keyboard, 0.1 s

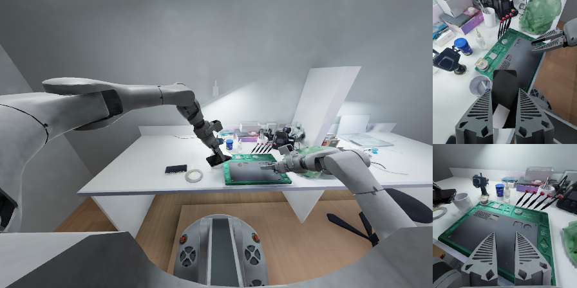R 306 491 577, -32 66 68, 91 1 41, 54. L 18 421 591, 40 90 19, 53 -6 -85, 71. Base. Camera 578, 0 50 87, 100 0 0

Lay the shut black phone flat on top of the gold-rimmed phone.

R> f1 w7 k1 L> a14 r2 w3 x11
